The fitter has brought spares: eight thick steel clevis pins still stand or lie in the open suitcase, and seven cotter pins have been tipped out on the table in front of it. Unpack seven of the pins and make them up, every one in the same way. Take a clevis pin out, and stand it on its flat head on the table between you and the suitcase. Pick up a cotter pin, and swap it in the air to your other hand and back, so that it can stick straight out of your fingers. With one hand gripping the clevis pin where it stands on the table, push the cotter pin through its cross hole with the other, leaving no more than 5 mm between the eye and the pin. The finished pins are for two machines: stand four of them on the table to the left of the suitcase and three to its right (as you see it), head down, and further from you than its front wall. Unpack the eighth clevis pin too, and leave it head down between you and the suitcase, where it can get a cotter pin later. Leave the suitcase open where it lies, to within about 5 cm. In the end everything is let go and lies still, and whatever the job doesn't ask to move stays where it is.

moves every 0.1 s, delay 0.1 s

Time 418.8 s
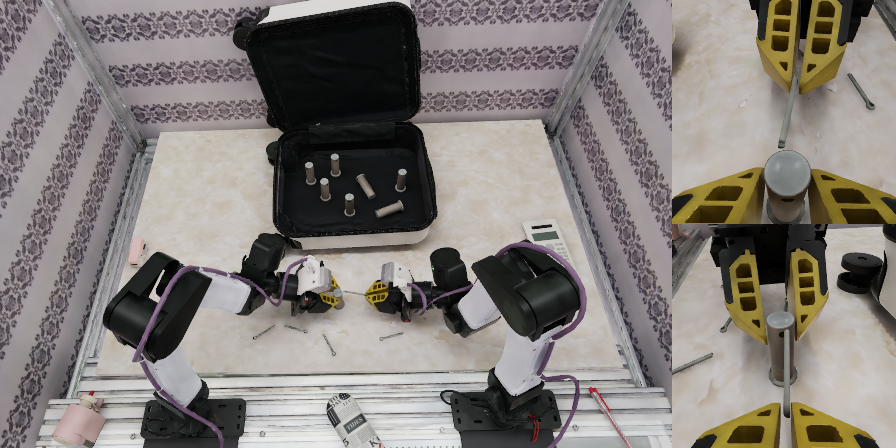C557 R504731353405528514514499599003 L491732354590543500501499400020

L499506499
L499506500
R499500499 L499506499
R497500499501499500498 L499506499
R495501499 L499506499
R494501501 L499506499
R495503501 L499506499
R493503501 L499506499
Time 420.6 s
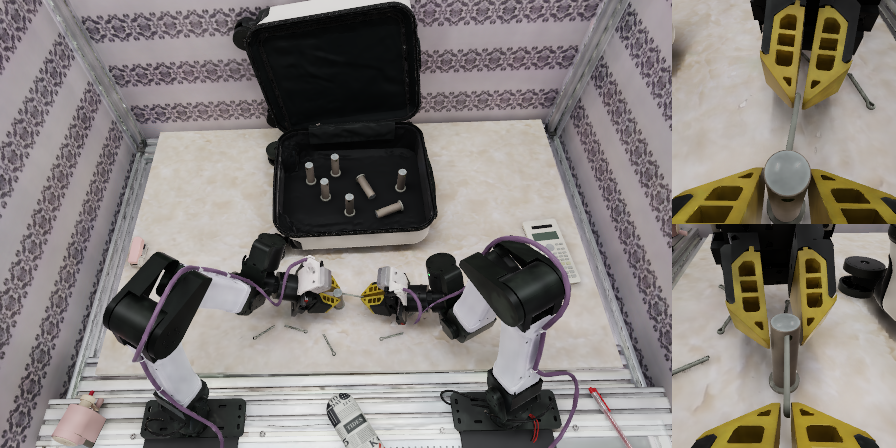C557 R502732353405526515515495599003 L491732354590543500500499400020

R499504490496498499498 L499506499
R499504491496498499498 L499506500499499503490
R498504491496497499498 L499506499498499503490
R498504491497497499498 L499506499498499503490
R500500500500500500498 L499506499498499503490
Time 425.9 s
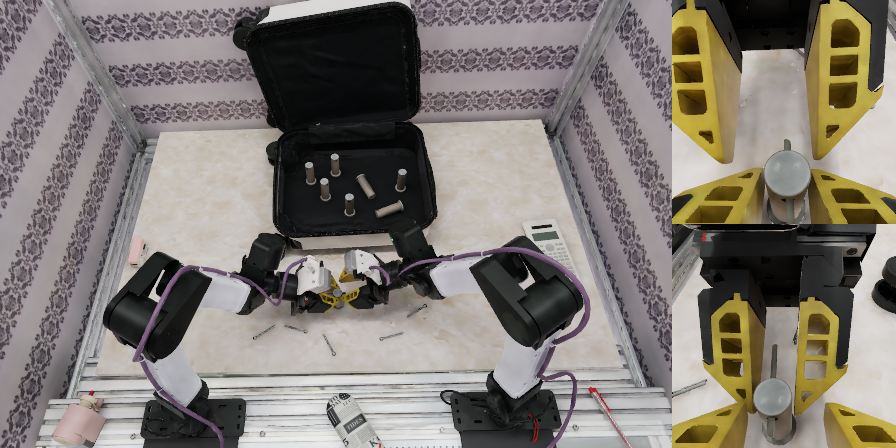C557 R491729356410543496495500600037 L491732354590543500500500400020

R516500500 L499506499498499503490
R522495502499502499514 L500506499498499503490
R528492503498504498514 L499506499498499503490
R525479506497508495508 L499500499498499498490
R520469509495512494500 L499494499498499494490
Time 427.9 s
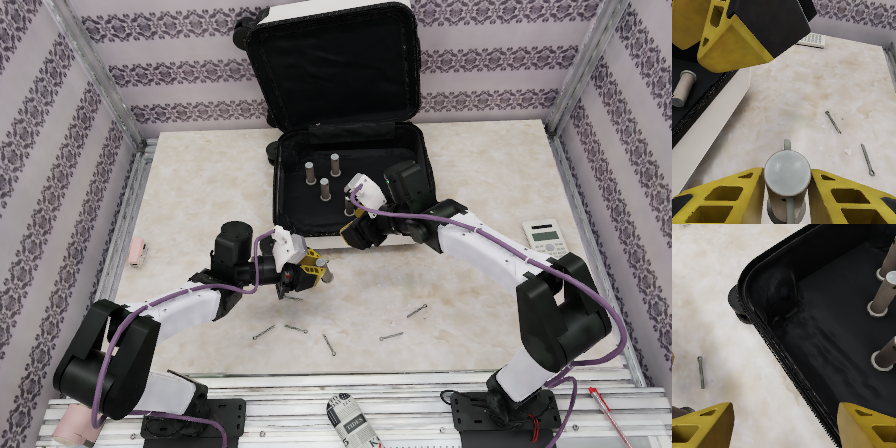C557 R497704384432563537555511583050 L483708361593530522527489404020

R511509513495514492500 L496438514514496491490
R512511515494517490500 L493446516513495491490
R509509524493521488500 L486448524513492492490
R507508534493526487500 L479446534516488491490
R510511534492528486500 L477444539517486491490
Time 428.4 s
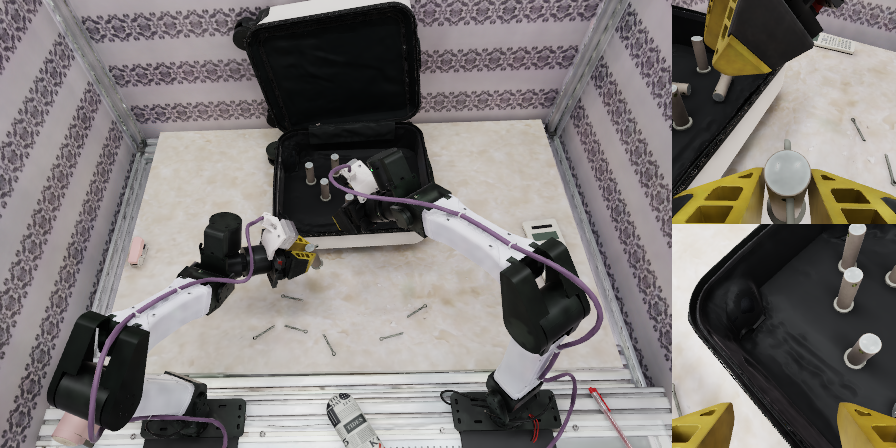C557 R495704392444570544570512571050 L477705368589532534539488409020

R514515531491529485500 L478444540518486492490
R516518528490529485500 L479444541519487492490
R517520522491526486500 L478444544520487492490
R518521516492524486500 L477445545520486493490
R518520510493520487500 L477444546521486493490
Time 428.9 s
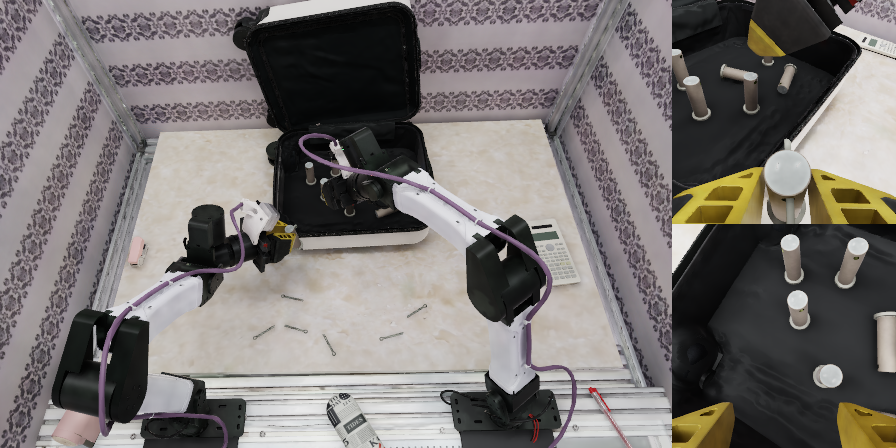C557 R494706406463578551587510548050 L466706379579534551558487419020

R517518508494518488500 L477440546522486493490
R516514504496513489500 L486438537523491493490
R516510501497509491500 L492435531525494494490
R515508498498507492500 L495431529527495495490
R513506498499505492500 L496429528528496495490
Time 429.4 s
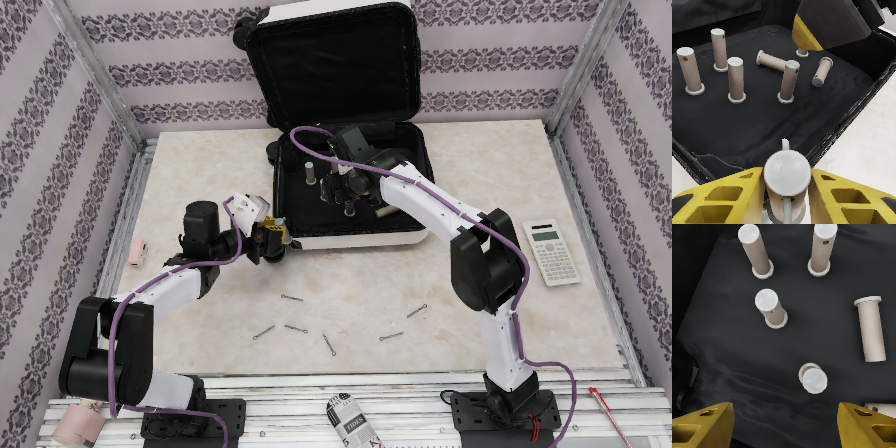C557 R495710409474583550593507536050 L461709385573537557566483427020

R513505499499505493500 L496429528528496495490
R512505499499504493500 L496429528528496495490
R510505499499503494500 L496430527529496495490
R507505499500502495500 L496430527529496495490
R504504500500501497500 L496430527529497496490
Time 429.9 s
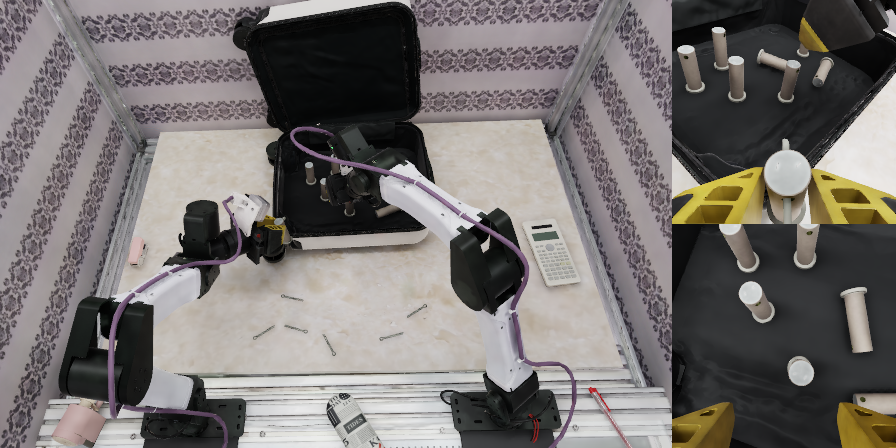C557 R498711408480584550595503532050 L461709385573538557566482427020

R502502500 L496430527530497496490
L496430527530497496490
L496431526530497496490
L497431526530497496490
R500500500 L500500500500500500490
hold
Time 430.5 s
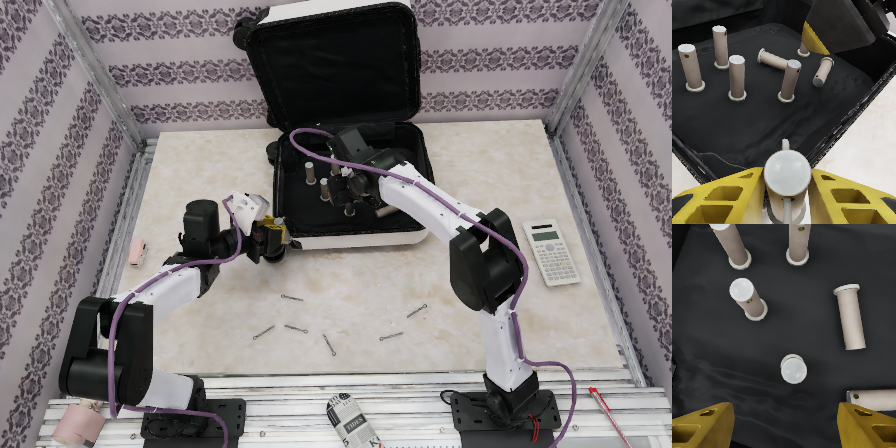C557 R498711408482584551595501532050 L460709385573538557567481428020

L500498501
L503492501504502498490
L506487500505504497490
L507485500506505497490
L507485500506505496490
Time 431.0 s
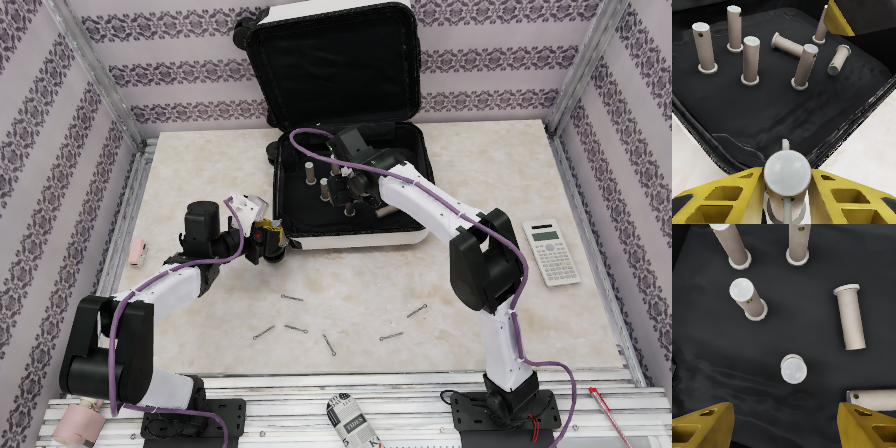C557 R498711408482584551595501532050 L458712386568543559571480432020

L507485500506505496490
L505478497511505496490
L502472494515504496490
L495464491520503496490
L490458487524501497490
L485457487524498496490
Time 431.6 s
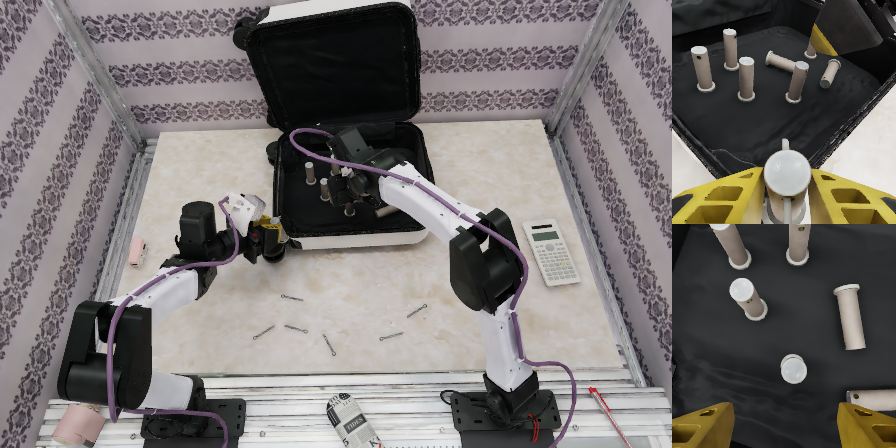C557 R498711408482584551595501532050 L458707385571536561569484429020

L483461489522496496490
L479470493517493495490
L476478496513491495490
L475483500510489494490
L475485503508488494490
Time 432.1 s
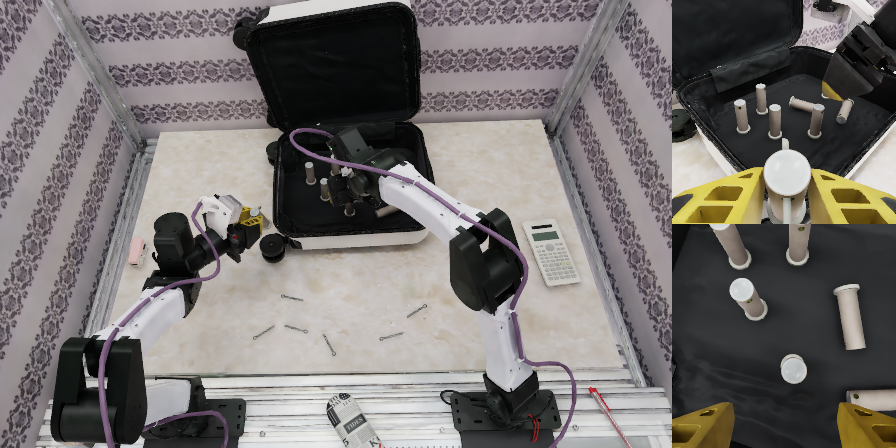C557 R498711408482584551595501532050 L449696384567519572574496432020

L476488510506487496490
L475490515505486497490
L473495521503485498490
L471499527501484499490
L471500531501483499490
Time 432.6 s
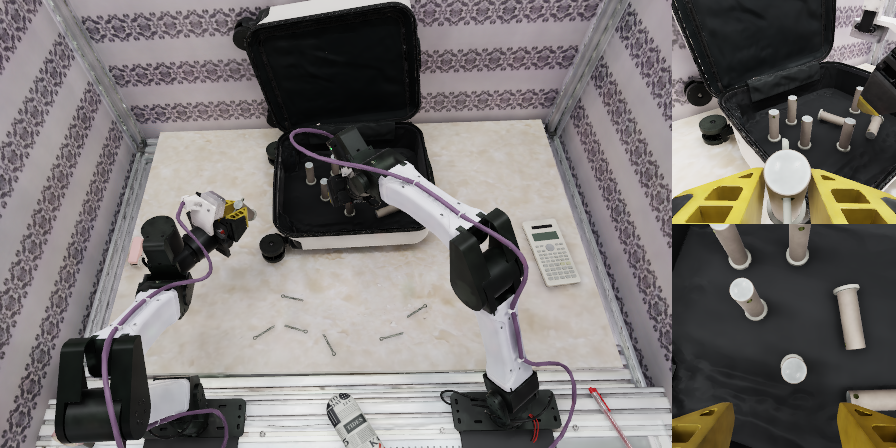C557 R498711408482584551595501532050 L441694388559514580581496441020

L471494533502483499490
L474491534504483500490
L475491535504483500490
L480493536504482500490
L484496537504482500490
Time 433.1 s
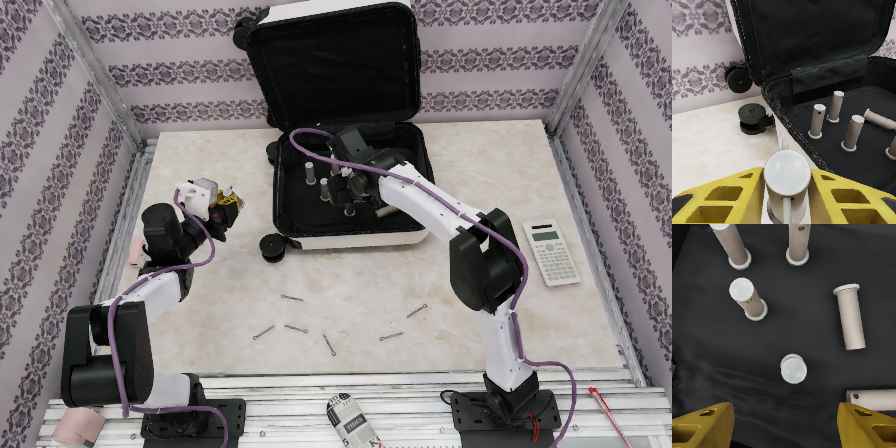C557 R498711408482584551595501532050 L433698399546518587589495454020

L487497538504482500490
L491496539504483500490
L492494539505482500490
L491492538506482500490
L490492538506481500490
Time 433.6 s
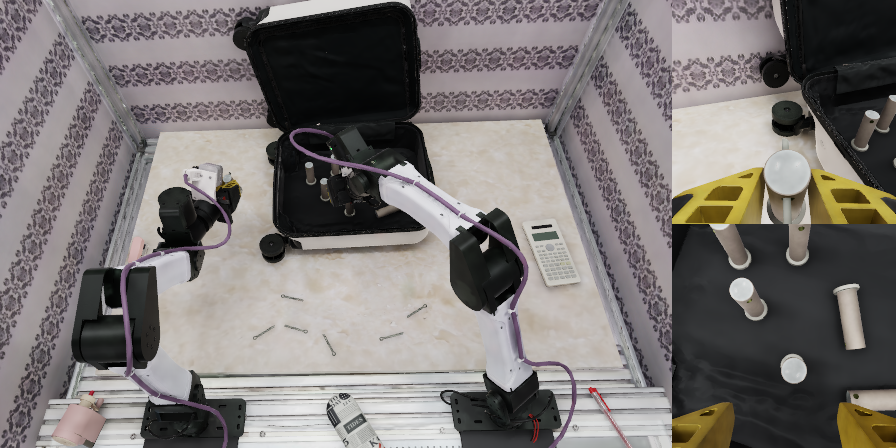C557 R498711408482584551595501532050 L431703413531522592595496469020

L489493538506481500490
L489494536506481499490
L490495534506482499490
L491492523506486499490
L492492519506487499490
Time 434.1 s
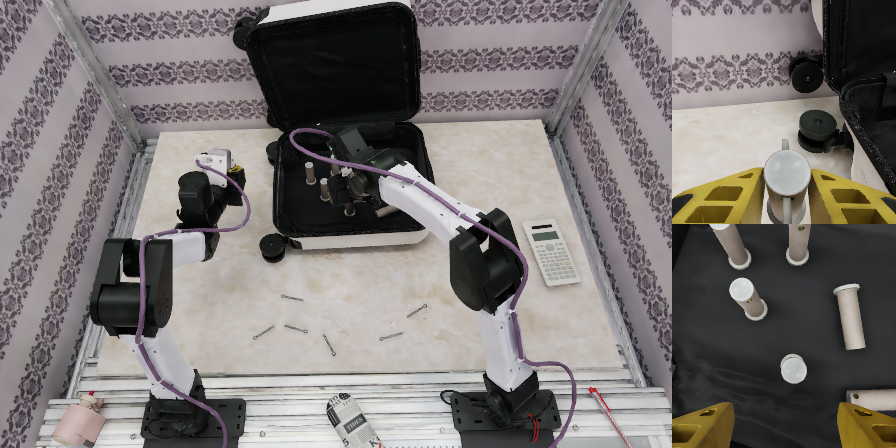C557 R498711408482584551595501532050 L430707426517524596599498483020

L493492517506488499490
L495491515506489499490
L496493513506490499490
L496494512506491499490
L496491511507492498490
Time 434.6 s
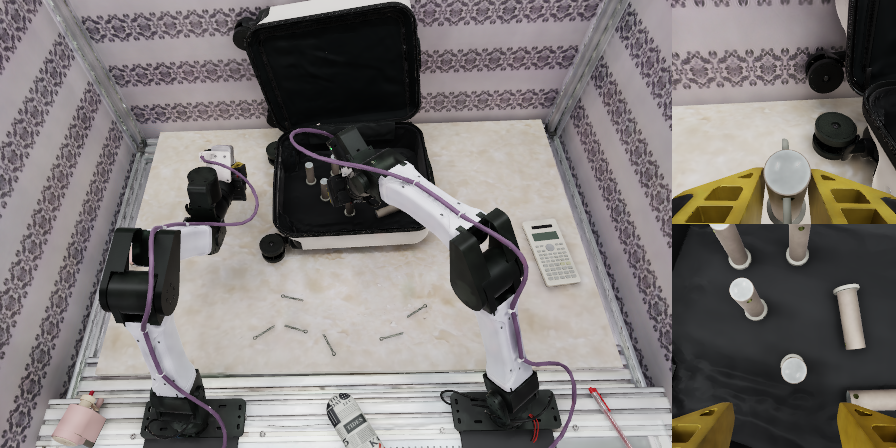C557 R498711408482584551595501532050 L428710430509525596600499491020

L497490510507492498490
L497489509507492498490
L498486509508493499490
L498487509508493499490
L498489509508493499490
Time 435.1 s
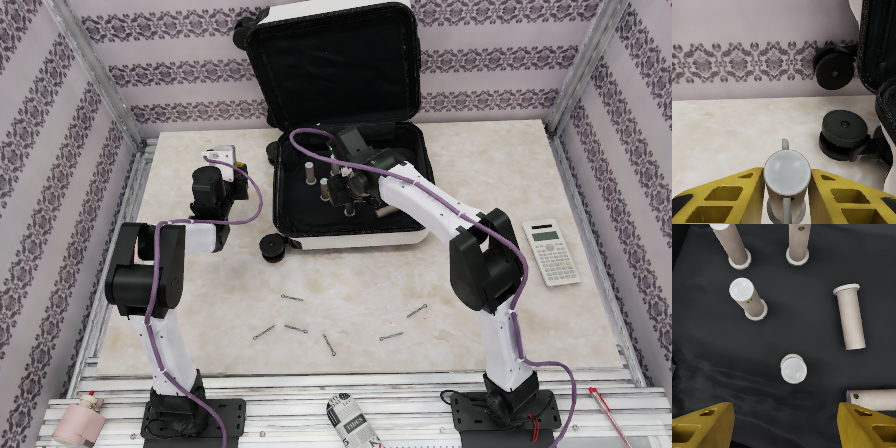C557 R498711408482584551595501532050 L428713432506526596600499494020

L498490510507492499490
L498491510507492498490
L498488508507493498490
L497486506507494498490
L497485505507494498490
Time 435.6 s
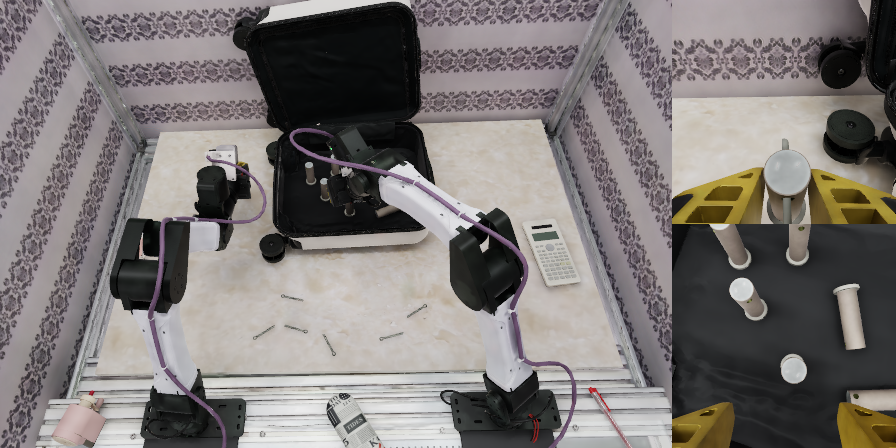C557 R498711408482584551595501532050 L428715434503526596600499497020

L498484505508494498490
L498485505507494499490
L498485505507495499490
L498487504506496499490
L498490503505497499490
L498494501503498499490
